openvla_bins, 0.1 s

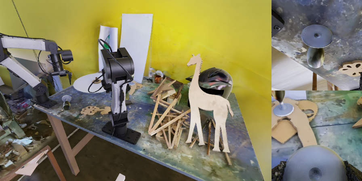R -68 -21 913, 47 4 88, 83 30 -46, 59. L -481 -39 874, 14 97 20, 91 -20 36, 94. Camera 535, 0 -87 -50

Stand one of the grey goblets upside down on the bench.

128 127 128 128 128 128 128 128 128 128 128 128 128 255
